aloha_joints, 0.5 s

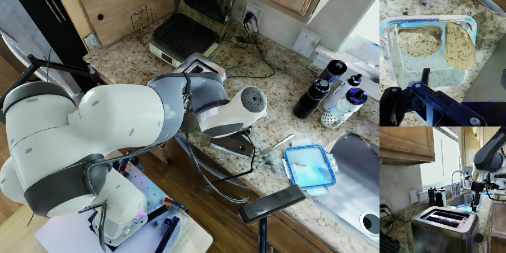R joints 4 -12 -27 -146 14 138 -52, 432 -138 156, 14 19 -97, -33 93 14, 88. Camera 40 -292 984, 34 29 -90, 64 -77 -1
[0.061, -0.211, -0.465, -2.549, 0.244, 2.405, -0.911, 1.00]

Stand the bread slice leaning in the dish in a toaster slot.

[0.077, -0.195, -0.478, -2.532, 0.271, 2.413, -0.941, 1.00]
